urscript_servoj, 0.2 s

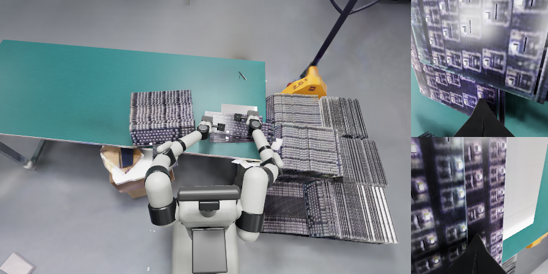R joints -28 26 -24 -67 -47 19 -42, 632 -302 32, 54 -10 -83, 82 -16 55, 0. L joints -42 1 -61 -58 -33 33 -35, 596 -28 32, 52 -11 -85, -83 17 -53, 0. Camera -192 25 1299, 48 -3 -87, -3 -100 1
servoj([-0.4932, 0.4452, -0.4240, -1.1674, -0.8117, 0.3397, -0.7414]) # right
rq_move(255) # right
servoj([-0.7338, 0.0237, -1.0686, -1.0136, -0.5738, 0.5702, -0.6076]) # left
rq_move(255) # left

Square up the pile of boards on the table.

servoj([-0.4906, 0.4429, -0.4273, -1.1578, -0.8135, 0.3368, -0.7537]) # right
rq_move(254) # right
servoj([-0.7289, 0.0226, -1.0764, -1.0176, -0.5682, 0.5805, -0.6221]) # left
